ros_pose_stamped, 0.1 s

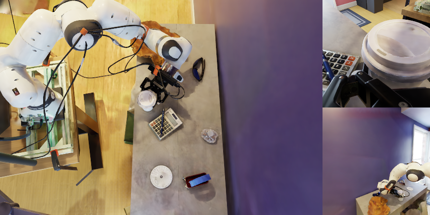R 479 -88 66, -67 -62 -42, -68 74 0, 78. Camera 475 -472 1192, 6 29 -95, 98 -18 0
pose: {position: {x: 0.4794, y: -0.0881, z: 0.0663}, orientation: {x: 0.306, y: -0.784, z: 0.196, w: 0.503}}
gripper: {position: 0.0781}

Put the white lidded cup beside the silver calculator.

pose: {position: {x: 0.4795, y: -0.0872, z: 0.0624}, orientation: {x: 0.304, y: -0.787, z: 0.196, w: 0.500}}
gripper: {position: 0.0784}
